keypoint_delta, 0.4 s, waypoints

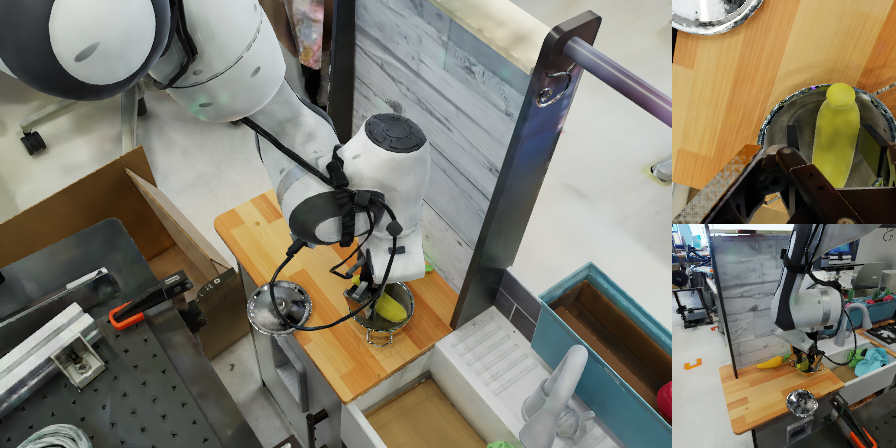R 62 857 532, -1 100 -2, 59 2 81, 45. Camera 884, 0 78 62, 100 0 0

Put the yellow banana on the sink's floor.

R500500501531502539478499466
